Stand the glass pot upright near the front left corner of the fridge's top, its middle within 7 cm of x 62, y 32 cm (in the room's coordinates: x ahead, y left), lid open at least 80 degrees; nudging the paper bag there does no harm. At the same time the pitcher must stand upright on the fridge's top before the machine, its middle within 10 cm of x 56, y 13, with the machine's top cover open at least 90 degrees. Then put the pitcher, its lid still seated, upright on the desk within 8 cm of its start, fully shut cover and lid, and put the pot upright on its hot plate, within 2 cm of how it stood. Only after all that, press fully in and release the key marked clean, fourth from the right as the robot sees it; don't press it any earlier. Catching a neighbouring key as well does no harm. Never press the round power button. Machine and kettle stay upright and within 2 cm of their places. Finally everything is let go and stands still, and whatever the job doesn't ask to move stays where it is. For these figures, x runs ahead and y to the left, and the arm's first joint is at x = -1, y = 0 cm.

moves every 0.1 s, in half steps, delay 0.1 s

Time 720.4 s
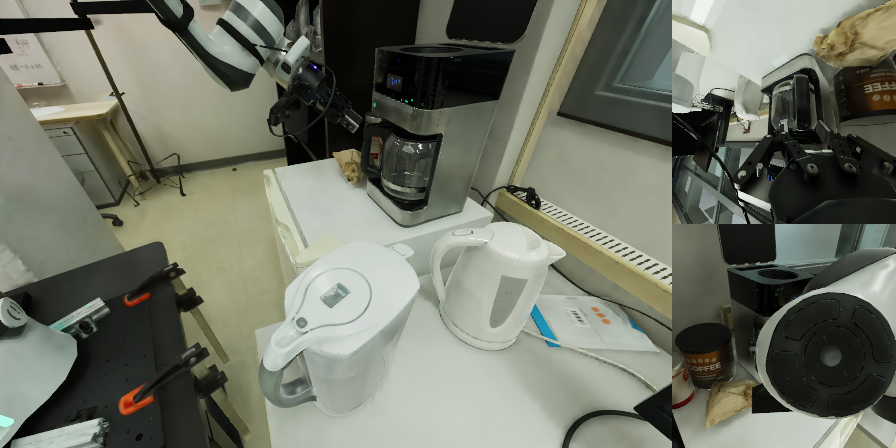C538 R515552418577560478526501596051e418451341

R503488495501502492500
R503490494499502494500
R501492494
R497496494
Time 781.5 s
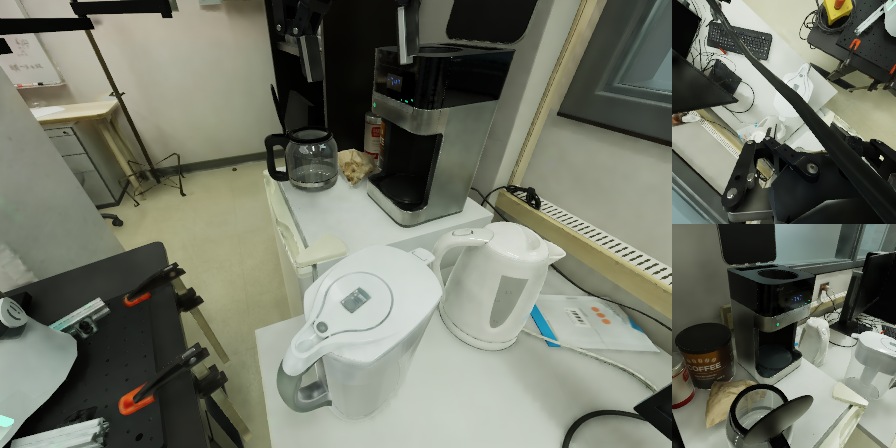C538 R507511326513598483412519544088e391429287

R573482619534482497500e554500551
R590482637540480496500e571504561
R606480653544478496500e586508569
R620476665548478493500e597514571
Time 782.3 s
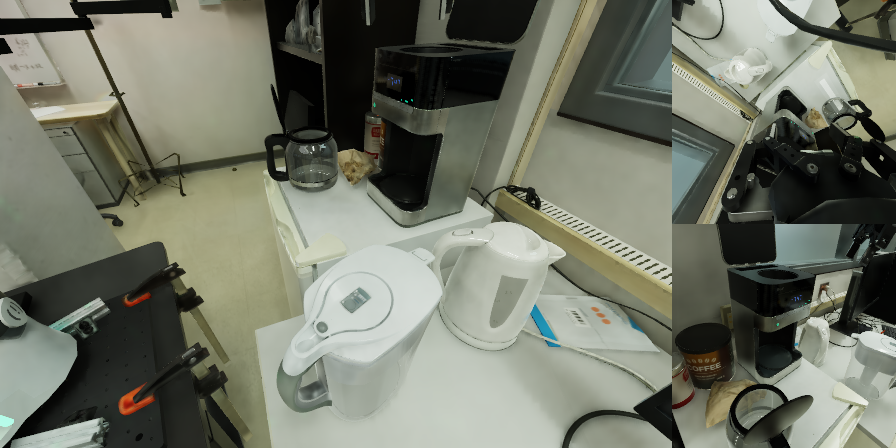C538 R527502367516594531406504535087e406431299

R658446648561488477500e620548548
R661444629563494477500e621554540
R662444607563498477500e618558532
R661444585559504478500e615562526
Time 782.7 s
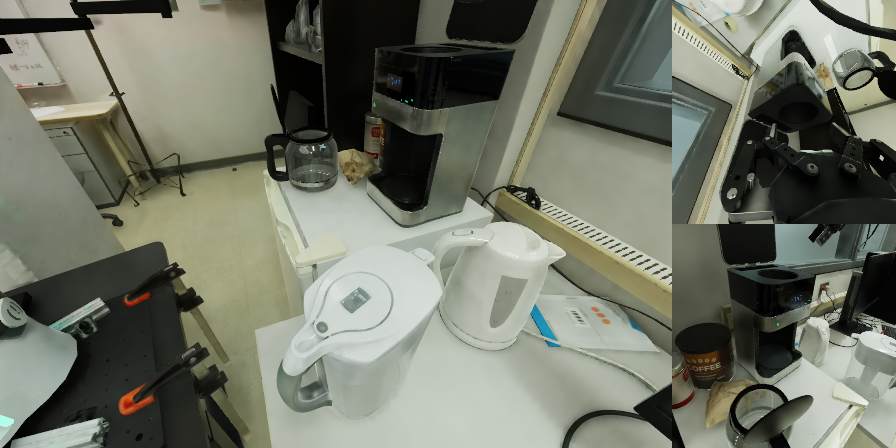C538 R547491391522574563405501531088e421437306

R656446563557508476500e608564519
R649450544552512479500e599564515
R639458525548514479500e588562510
R625466511542516482500e579558505
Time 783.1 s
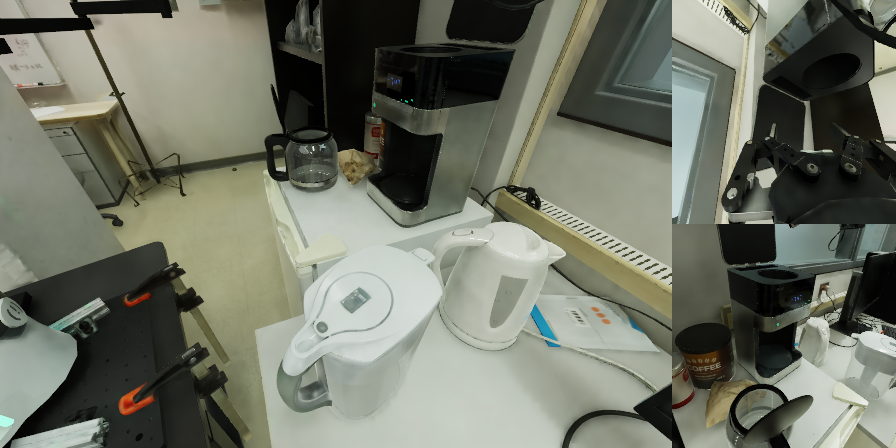C538 R566482399531552580407500536088e433444308

R609474501534514485500e567552503
R590484496527514488500e555544502
R570490494517510490500e543536502
R550498495509508493500e529526502
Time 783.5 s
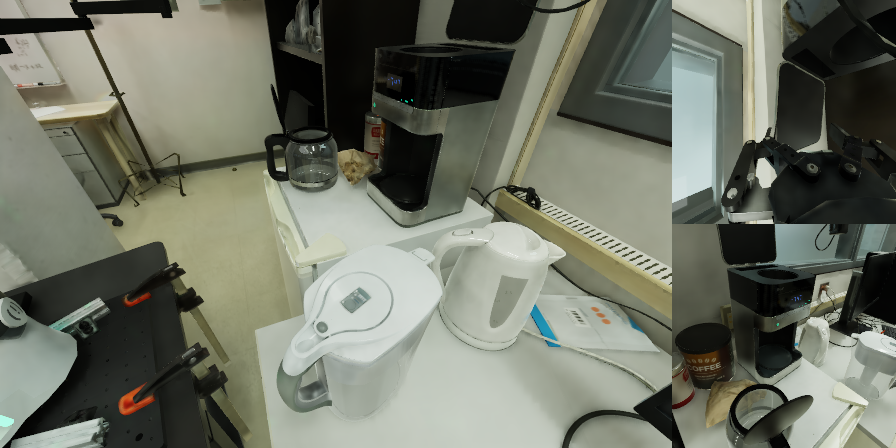C538 R576478399537538585409498540087e440449308

R534504497505506493500
R526506496503506494500
R524510497501506494500
R522512495499504494500
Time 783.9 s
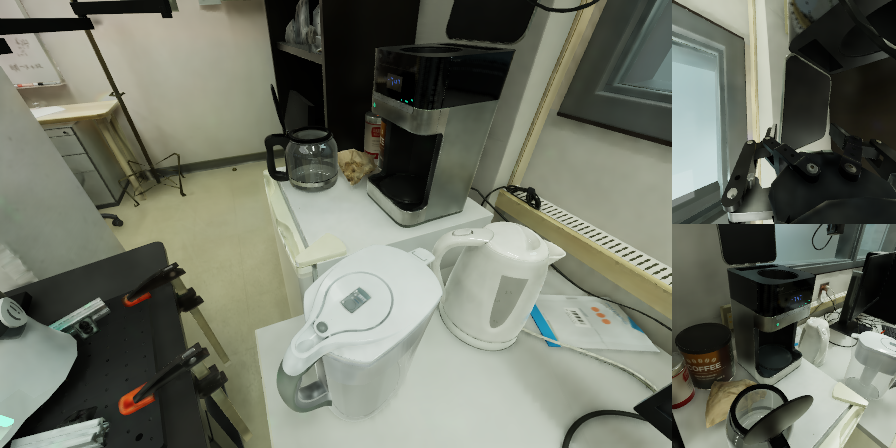C538 R579477400538535586409498541088e442450309

R521514493499504496500
R517512494
R514508496
R508504499
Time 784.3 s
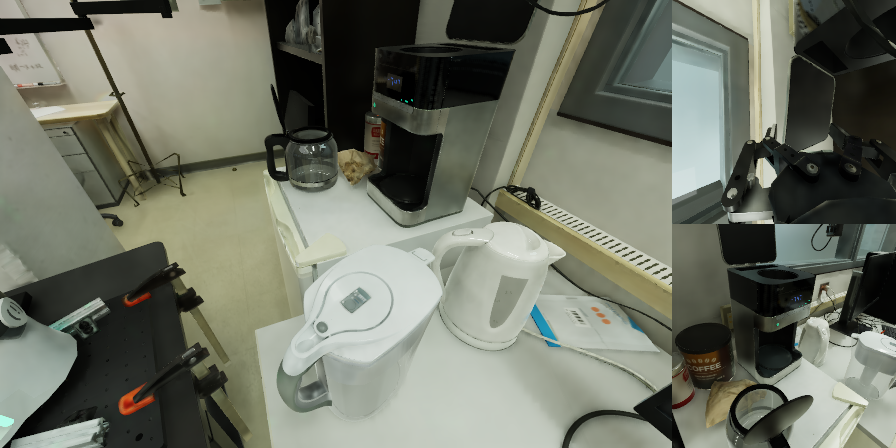C538 R581478399540535585410499543088e443451309

hold
R498496502
R498496500
hold
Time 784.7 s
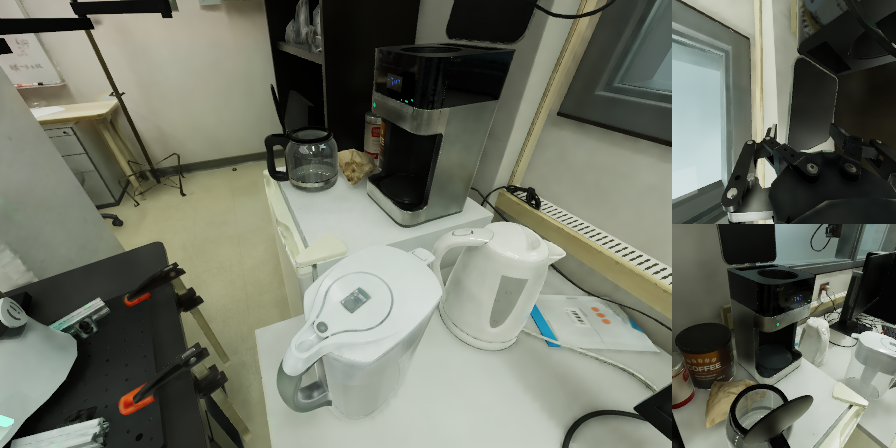C538 R582478399540534585410500543088e444452309

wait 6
R510512525
R521522550
R533532574
R533528564
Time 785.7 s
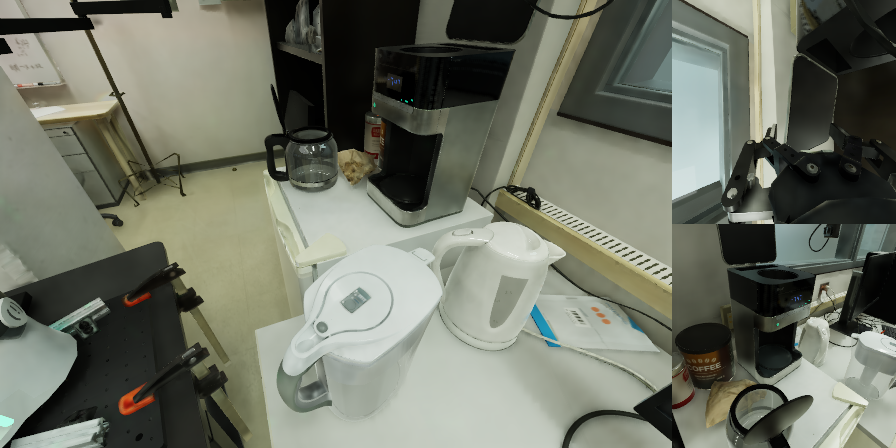C538 R582480403540534585409499542088e445454310

R534526556
R537520545
R530510528
R525506517
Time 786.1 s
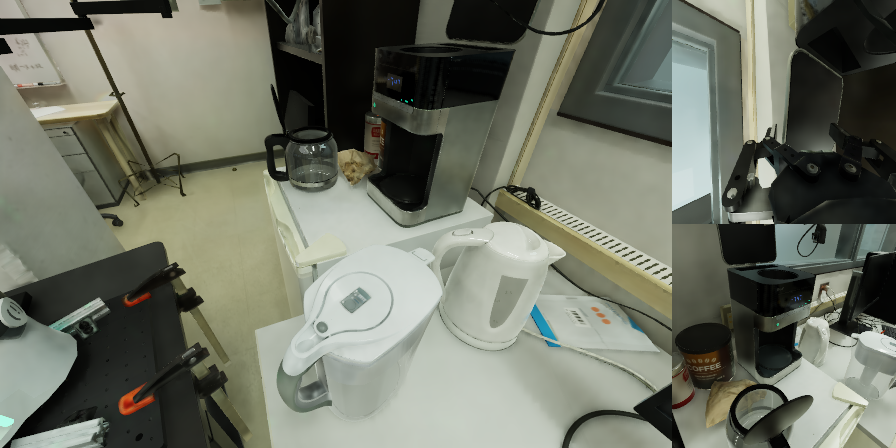C538 R585483410539533586409499542088e449459314

R492498497
R459494481
R429496469490502503500
R404500461486500504500
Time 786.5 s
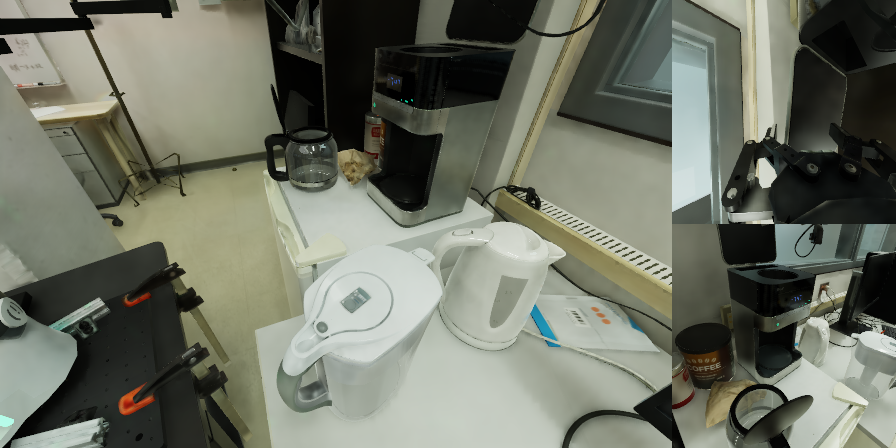C538 R584483410540533585410499543088e448458314

R390514449479502509500
R383526442475504510500
R402528451479504509500
R411540440476512513500
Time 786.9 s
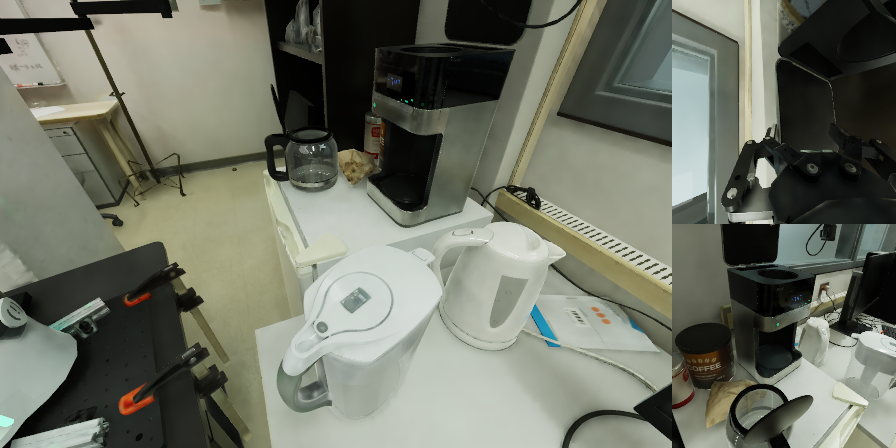C538 R573483406540540583410500544088e439449311

R417550427470520516500
R432550431472520516500
R427550427470524518500
R423548426469530521500
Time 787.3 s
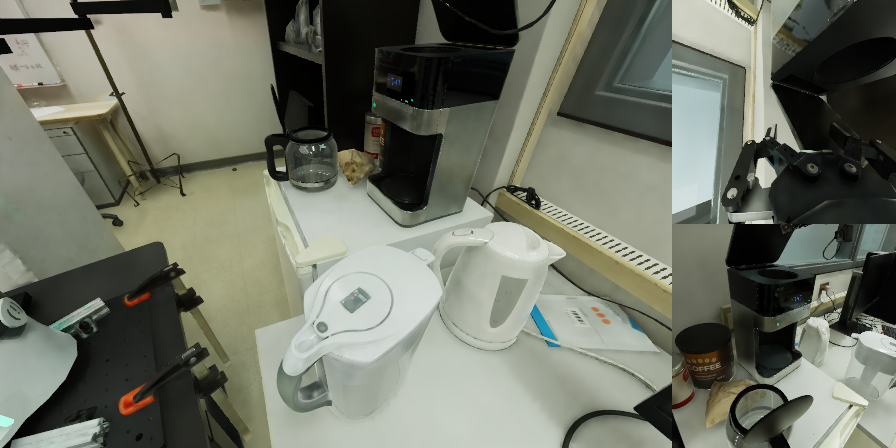C538 R566489398543551574414499551088e430442309

R433540437472526516500
R428536443472530518500
R422538446472534520500
R420546446471540524500
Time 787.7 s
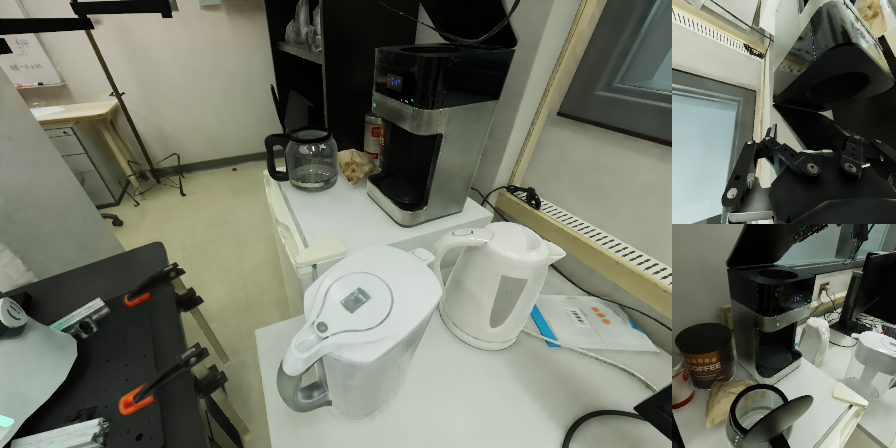C538 R560494392547563562421499561088e423438308

R416552449471544526500
R421556454475544526500
R427560456477542525500
R436568458481538525500
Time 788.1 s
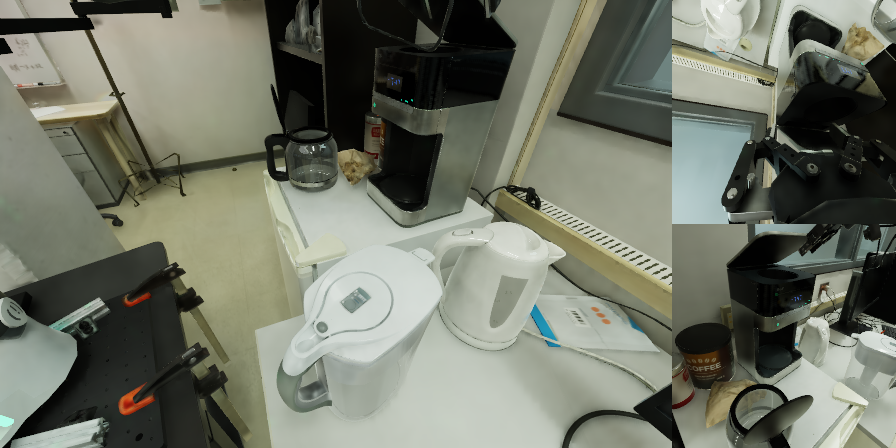C538 R551502387549576543434500575088e417435308

R440572460483536525500
R448560463486526518500
R451544466491516511500
R447528465495510507500
